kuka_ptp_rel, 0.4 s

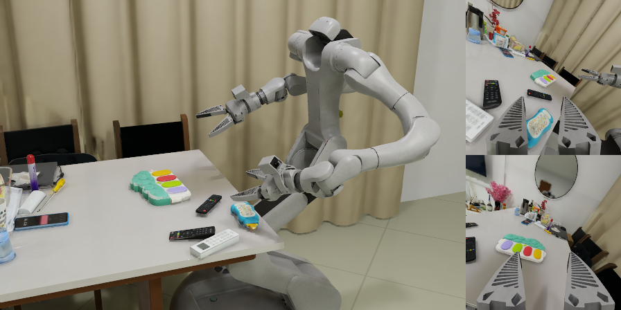R joints -156 0 7 -167 -17 -25 11, 364 -269 208, 93 -2 -36, 11 -93 34, 119. L joints 123 50 -27 -113 -54 32 -56, 386 198 140, 42 -84 -34, -70 -54 47, 97. Camera 969 1680 827, -33 -88 -34, -94 35 0

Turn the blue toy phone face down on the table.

L: PTP_REL {A1 -5.14, A2 8.86, A3 5.84, A4 2.40, A5 7.72, A6 -6.31, A7 -6.11}
L: GRIP(98.7)
